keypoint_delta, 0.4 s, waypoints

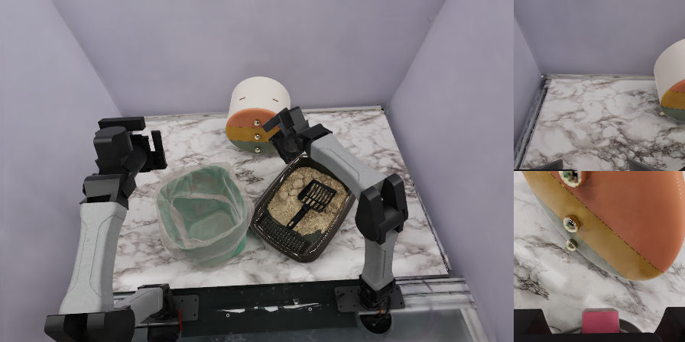R 99 790 565, -25 80 55, 77 -18 61, 35. L -305 632 452, -5 49 87, 100 0 6, 73. Camera 925, -1 84 54, 100 1 0

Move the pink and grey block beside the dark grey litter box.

R562431487503487521486493502 L500500500
